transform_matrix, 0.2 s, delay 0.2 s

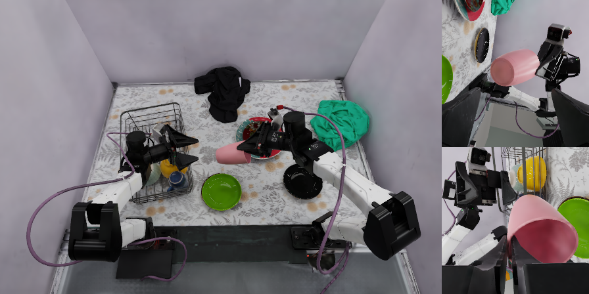R 247 -31 239, 38 85 -37, 2 -41 -91, 5. L 261 129 200, 46 -87 -19, 21 -10 97, 87. Camera -181 17 960, 51 2 -86, 0 -100 -3
right matrix: 0.926 0.015 0.378 0.247 -0.339 -0.409 0.847 -0.031 0.167 -0.913 -0.373 0.239; gripper: 0.005
left matrix: 0.863 0.207 0.461 0.261 0.488 -0.100 -0.867 0.129 -0.134 0.973 -0.188 0.200; gripper: 0.087

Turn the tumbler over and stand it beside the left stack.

right matrix: 0.932 -0.047 0.360 0.222 -0.275 -0.739 0.616 -0.045 0.237 -0.672 -0.701 0.201; gripper: 0.000
left matrix: 0.705 0.477 0.525 0.260 0.692 -0.298 -0.657 0.152 -0.157 0.827 -0.540 0.181
